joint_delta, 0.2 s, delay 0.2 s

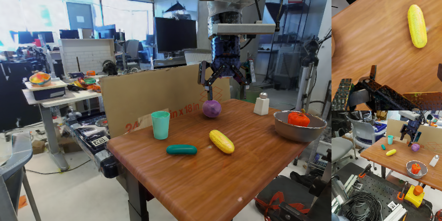R joints 26 36 -33 -101 29 112 9, 581 7 95, -27 17 -95, 49 87 1, 88. Camera 275 431 253, 76 -55 -35, -59 -81 -1

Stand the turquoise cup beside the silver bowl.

R559502512498473580519500
